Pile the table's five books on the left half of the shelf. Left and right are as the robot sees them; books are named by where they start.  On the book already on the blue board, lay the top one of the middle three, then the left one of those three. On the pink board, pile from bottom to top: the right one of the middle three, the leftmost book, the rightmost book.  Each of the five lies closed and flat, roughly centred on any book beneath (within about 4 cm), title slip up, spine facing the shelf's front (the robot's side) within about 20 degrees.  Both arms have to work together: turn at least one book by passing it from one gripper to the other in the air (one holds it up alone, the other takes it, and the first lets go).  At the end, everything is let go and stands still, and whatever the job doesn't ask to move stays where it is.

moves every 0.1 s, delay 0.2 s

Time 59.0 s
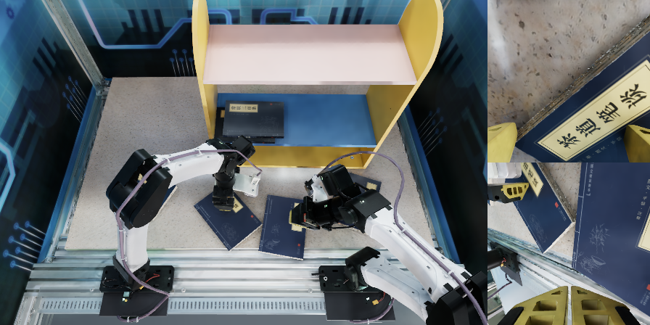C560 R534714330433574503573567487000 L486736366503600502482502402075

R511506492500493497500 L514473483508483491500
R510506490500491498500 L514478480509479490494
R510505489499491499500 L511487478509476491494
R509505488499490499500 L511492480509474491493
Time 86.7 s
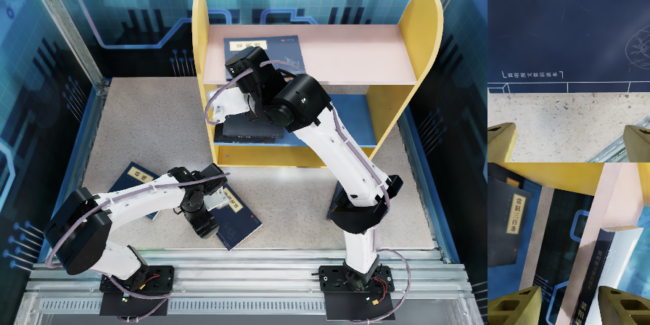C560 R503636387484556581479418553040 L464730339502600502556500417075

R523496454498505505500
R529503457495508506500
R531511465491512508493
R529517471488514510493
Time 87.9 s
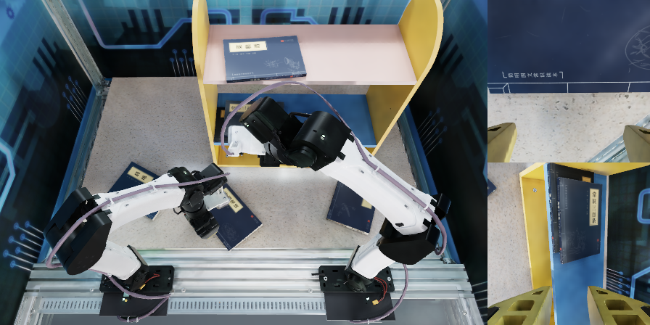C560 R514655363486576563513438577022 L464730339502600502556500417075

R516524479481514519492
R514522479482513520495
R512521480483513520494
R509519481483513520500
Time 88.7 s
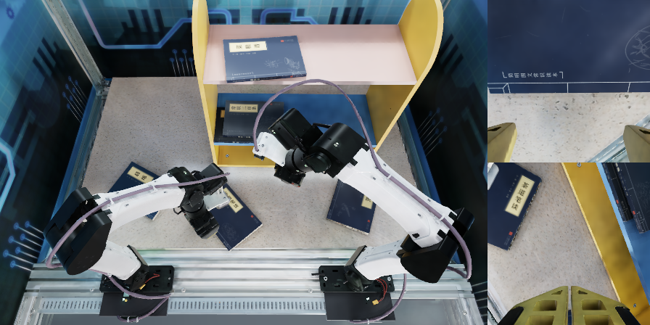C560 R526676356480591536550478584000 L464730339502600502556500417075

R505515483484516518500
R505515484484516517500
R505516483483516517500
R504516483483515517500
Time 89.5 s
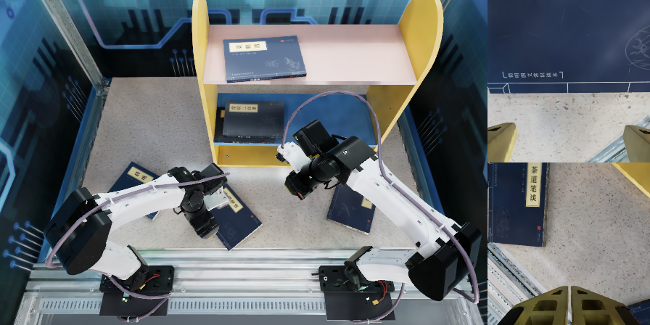C560 R533694349466593513577520560000 L464730339502600502556500417075

R502514484484515517500
R502515484484515517500
R502515483484515517500
R502515483484515517500
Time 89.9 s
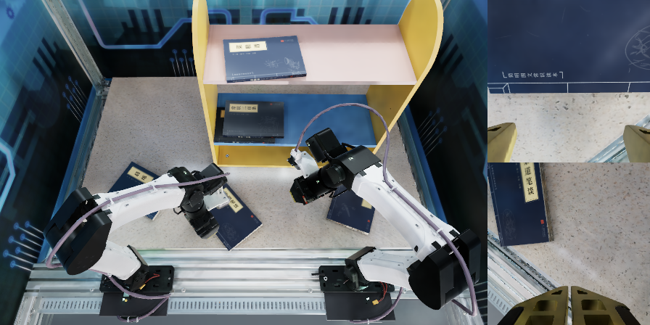C560 R537703345457590504583538540000 L464730339502600502556500417075

R501513484485513516500
R500510486487511515500
R498506488489509513500
R496500489493506511500
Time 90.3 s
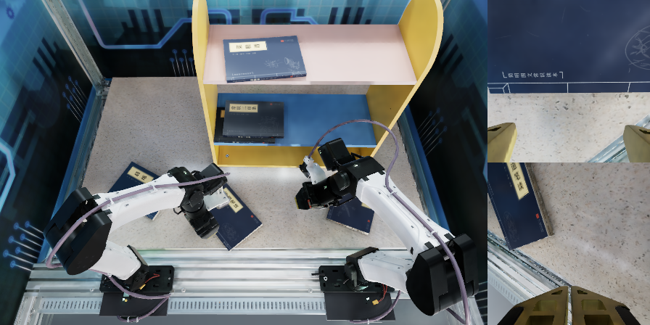C560 R540711342448585498584552518000 L464730339502600502556500417075

R496499490494505510500
R497500490495504509500
R499501489494504508500
R499501489494504508500
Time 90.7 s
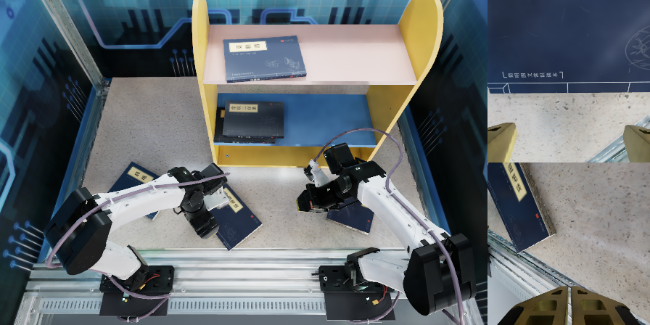C560 R540715340442581496581559506000 L464730339502600502556500417075

R499501489494504508500
R499503489494504508500
R498500489495503507500
R497498490497501506500
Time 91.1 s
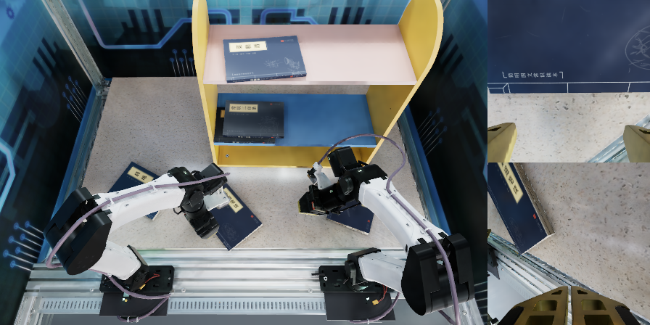C560 R541717339438579495579562499000 L464730339502600502556500417075

R496495492498500505500
R497495492499500505500
R497496491499500504500
R497496491498500504500
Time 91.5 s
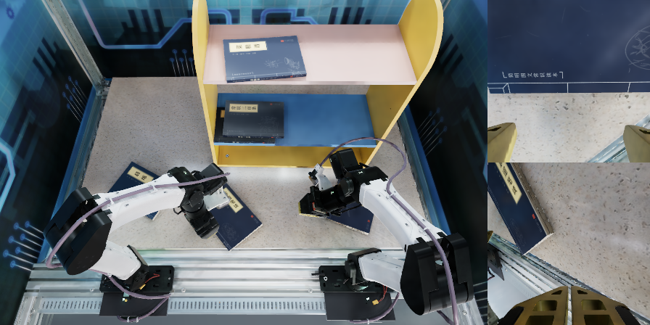C560 R541718339437577495577563496000 L464730339502600502556500417075

R498496492499500503500
R498496495
R499499495
R500500497
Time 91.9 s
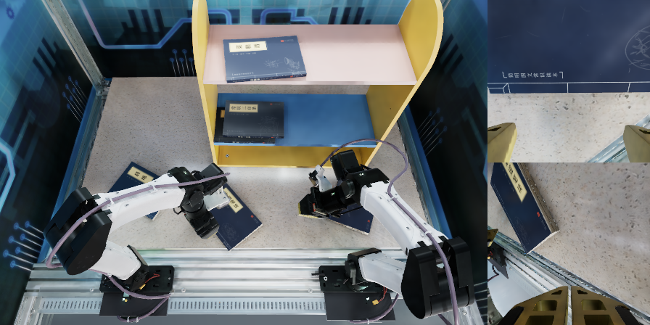C560 R541717338434575495575565495000 L464730339502600502556500417075

R501501497
hold
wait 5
L500508500
L500517501
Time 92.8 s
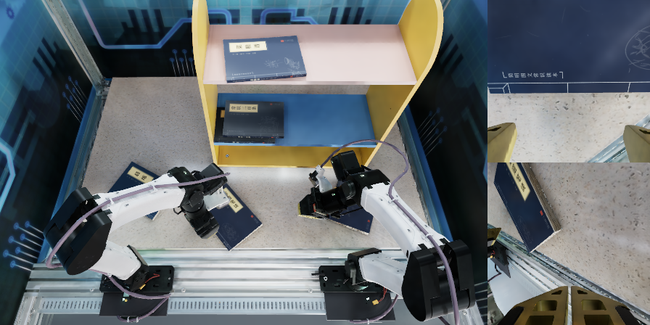C560 R540717337434575495575566495000 L464730339502600502556500417075

L500525501
L499531500
L499528499
L501524501
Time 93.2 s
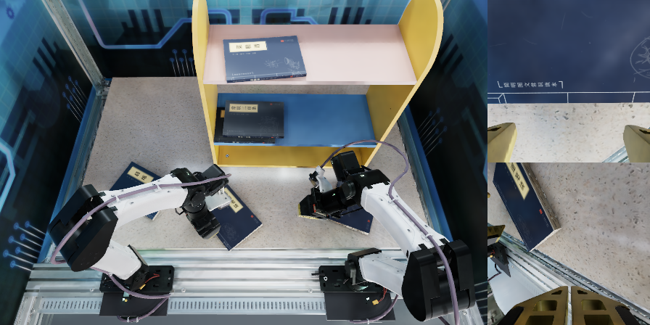C560 R541717337434575495575566495000 L465734339502600501556500417075

L501518501
L500516500
L498513498
L499510499
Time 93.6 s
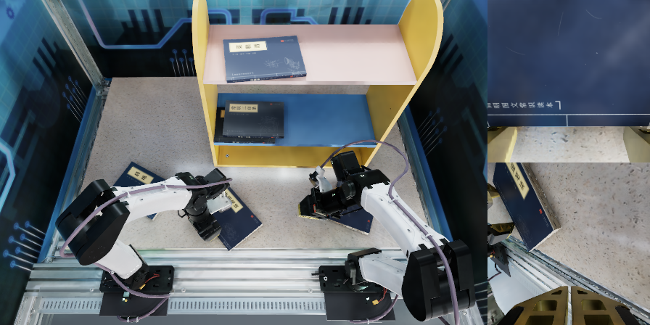C560 R541717337434575495575566495000 L465739340502600501556500417075

L501508501
L504506502
L511504513500507499500
L518502523500514499500
L525501531500521499500
L528502532501524498500
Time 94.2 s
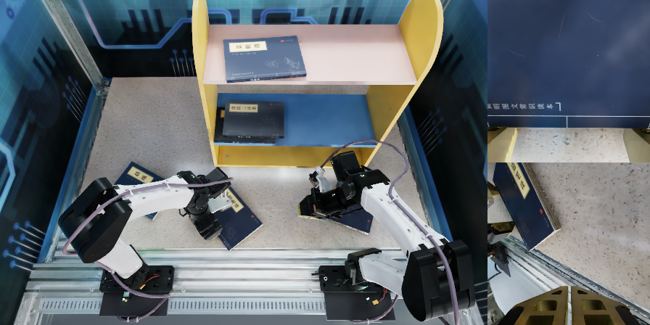C560 R541717337434575495575566495000 L466739341501600501554500416075

L529503530501526498500
L530503528501527498500
L520505518500520499500
L519504514500519499500
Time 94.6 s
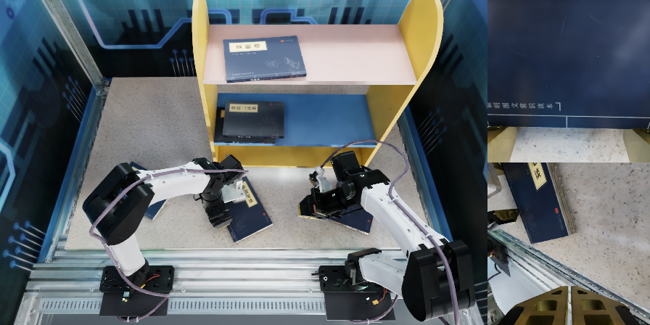C560 R541717337434575495575566495000 L476739352502600502535501406075

L517506510499518500500
L520506511499518500500
L514508507499513500500
L511507502499512501500
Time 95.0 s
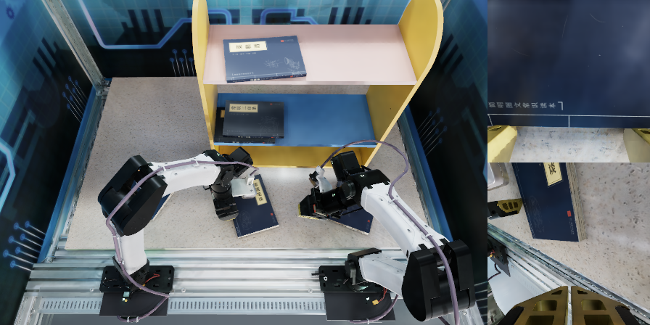C560 R541717337434575495575566495000 L483738359503600503519502402075

L511506500498511501500
L513506501499511501500
L512506500499510500500
L510506499498509500500
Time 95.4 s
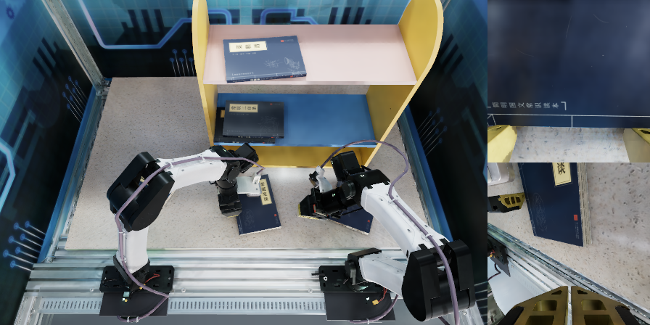C560 R541717337434575495575566495000 L487738362503600503510503400075

L511508499498509500500
L512507499498509500500
L510505497498508500500
L507506495498506501500
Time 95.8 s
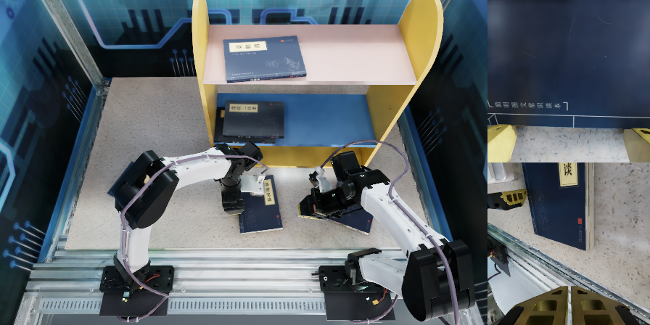C560 R541717337434575495575566495000 L490738364503600503503503400075

L505506494498505501500
L503506494498504501500
L502507494497503500500
L500500500500500500500
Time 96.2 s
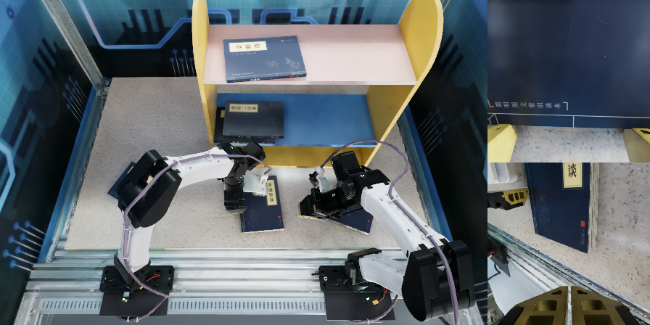C560 R541717337434575495575566495000 L492738364503600504500504400075

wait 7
R497502502 L498489497502496498500
R496505503500499500500 L495478493504493497500
R494507504 L496475489506487495500
R493508506 L498473486509482492500
R491509507500499501500 L500479486511478491493
R489509509 L503486488512476490493
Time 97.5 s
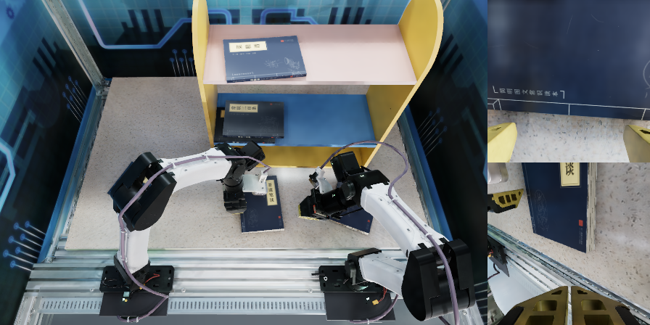C560 R541718336434575494575566494000 L491734362505600506506506400075

R488509509 L505489491513474489493
R488509509 L507488494515473487500
R488508509501499501500 L508486496516472486500
R489508510 L508485497516472485500
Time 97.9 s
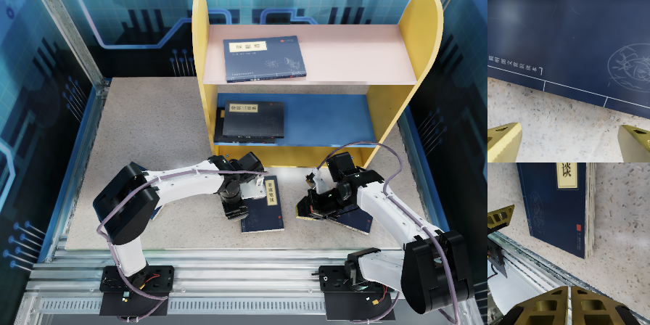C560 R539720337434575493575566495000 L490731355508598516525513404067

R490508509 L508485498516472485494
R491508508 L507485499515472484494
R492508507 L507485499514472482495
R493508506 L507485499512472480500
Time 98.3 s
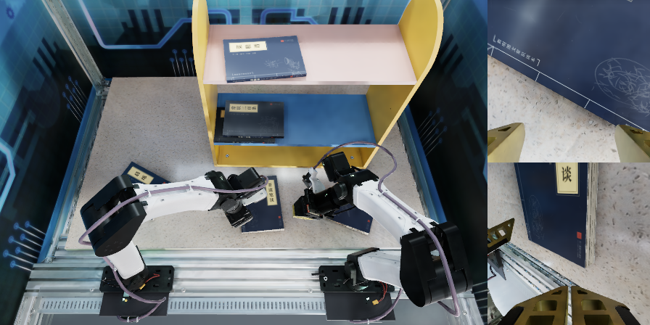C560 R537722338434575492575566495000 L492729351512595529547521414062

R494508506 L507484499511473478500
R494508505 L507484499509475476500
R494508505 L507484498509476474494
R495508504 L508484498508476473494
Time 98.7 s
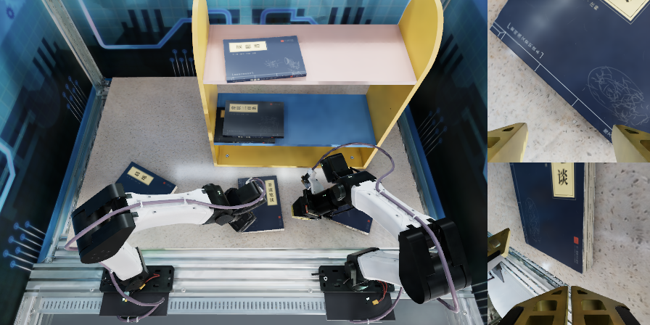C560 R537724339434575492575566495000 L492728347516590540567520429059

R495508504 L509483498508476472494
R495508504 L510483499507477472500
R494508505 L509482499507477471500
R494508505 L509482499507476471500
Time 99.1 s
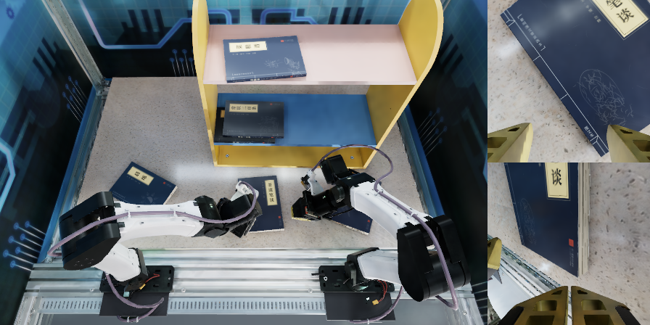C560 R537726339434575492575566495000 L493727343524585547582508444051

R494507505 L509481498507476471495
R495507504 L509481498507476471495
R495508504 L507485500507478473495
R495508504 L505489501507479474500
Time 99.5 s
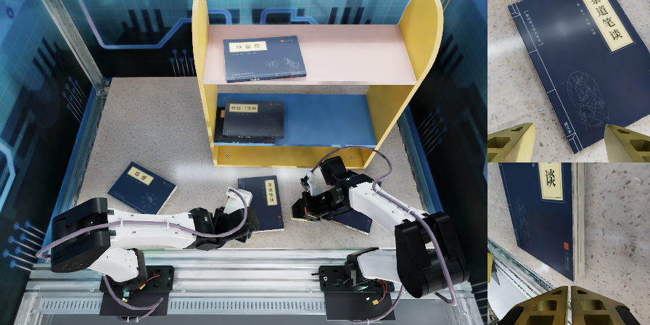C560 R537728339434575492575566495000 L495726338531578555591492460047

R495506504 L503494504506483479500
R494504504 L503496506505487483500
R495503504 L502498507504491487500
R495503504 L501502506504493491500
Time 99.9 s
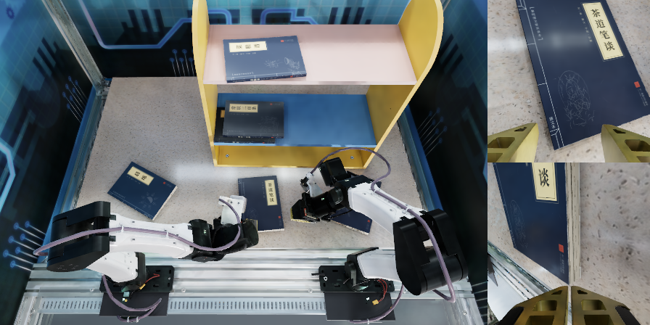C560 R537730339434575492575566495000 L497727336535570562594478473044

R495502503 L500505505504494493500
R495502503 L500506504504495494500
R496502503 L500504504503496494500
R497501503 L499500504503496494500
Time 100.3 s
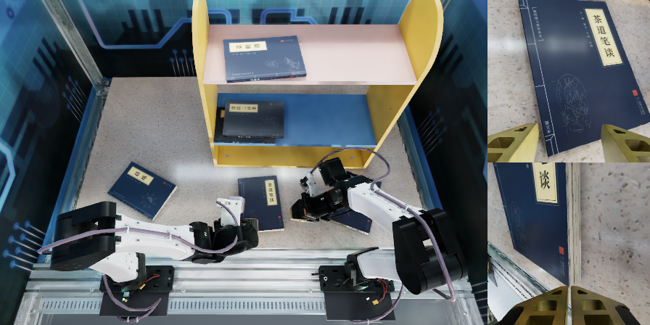C560 R537730339434575493575566495000 L498729336535568564594473477044

R498500502 L499497504503497495500
L499497504503497495500
L498498504503497496500
L498498504503497496500
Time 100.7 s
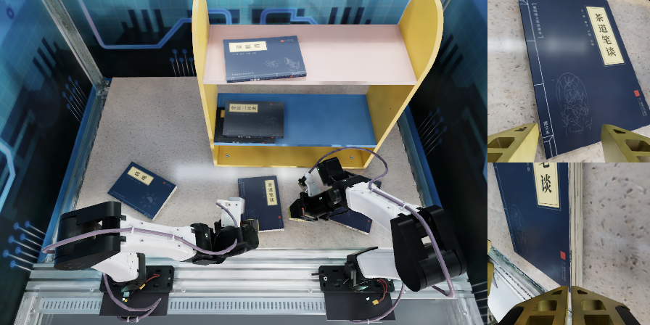C560 R536730340434575493575566496000 L498730336536567565593472478044

L498498503503498497500
L500497502502499497500
L501497501
L501497500
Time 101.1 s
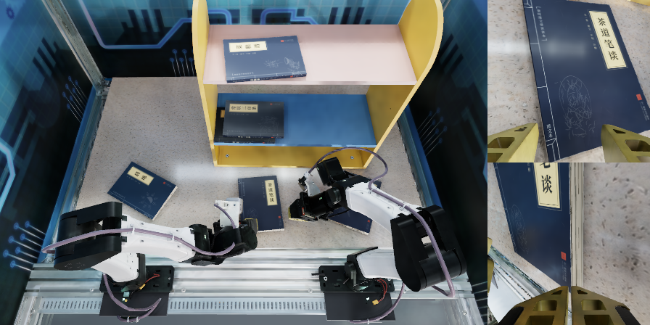C560 R536730340434575493575566495000 L497730337536565567593470479044

L500498500
hold
hold
hold
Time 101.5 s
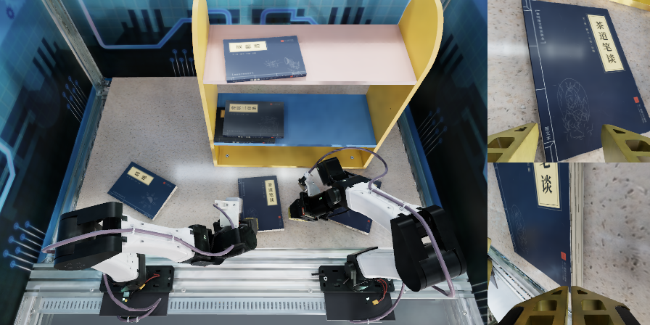C560 R536730340434575493575566495000 L498730337536564568593469479044

L500498500
hold
hold
hold
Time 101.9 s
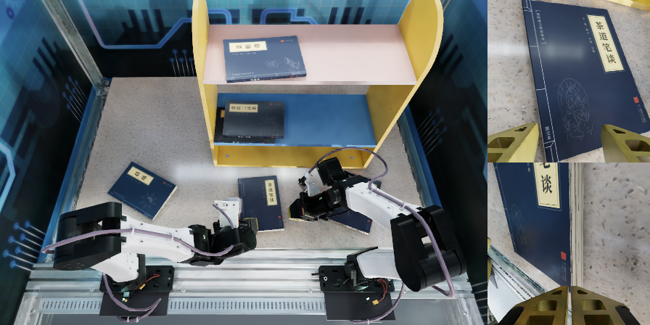C560 R536730340434575493575566495000 L498729337537564568593469479044

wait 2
R500507500 L500508499
R499514499 L499515499
R498519499 L500520499
R499522498 L501524500
R499519500 L502521500
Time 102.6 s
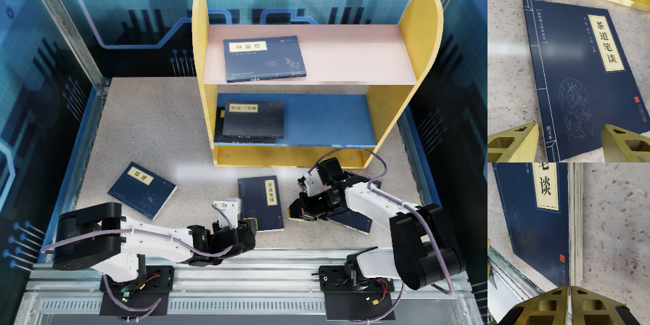C560 R535732340434575493575566496000 L497731337537564568593468479044

R498516502 L504517500
R498513502 L504513500
R499512502 L503513499500500500500
R499511501 L504512498499501501500
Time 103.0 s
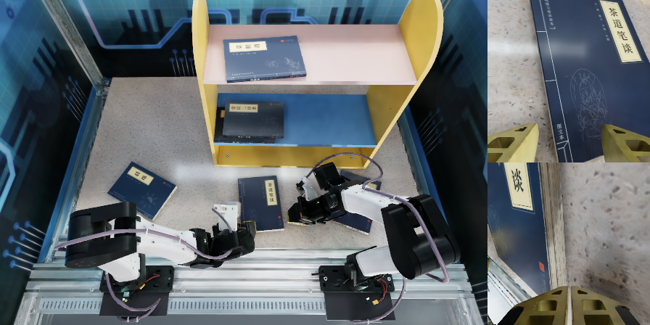C560 R535737339434575492575566496000 L497736337536564568593469479044

R499511500 L506512498
R500508499 L513508497498501499500
R501507498 L519506497498502497500
R502507496 L524503495497503496500
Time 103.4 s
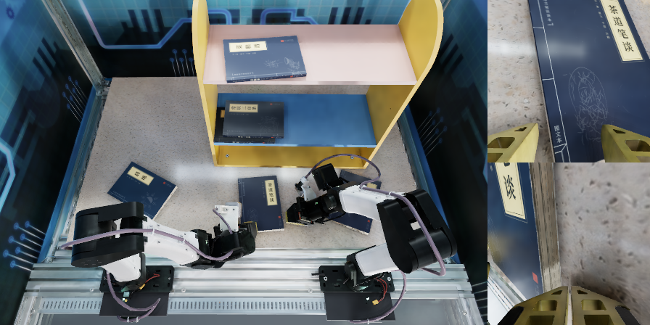C560 R534739340434574493575566497000 L498737338537563568592468479044

R502507496 L526501494497504495500
R502507496 L527500493496504494500
R502507496 L526499494496504494500
R502507496 L528497493496504493500
